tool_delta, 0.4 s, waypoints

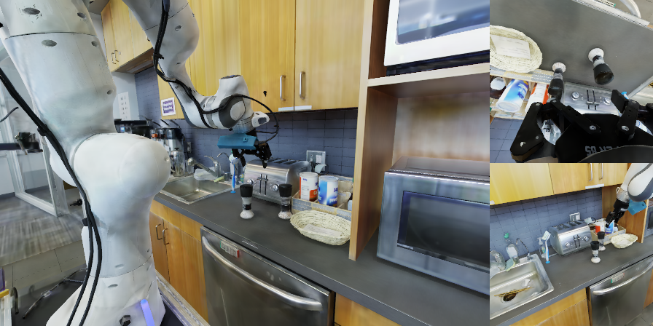R 34 168 812, 22 89 39, -87 0 49, 87. Camera 421, -1 18 98, 100 3 0

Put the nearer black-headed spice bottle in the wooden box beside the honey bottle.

R511576567494479491500
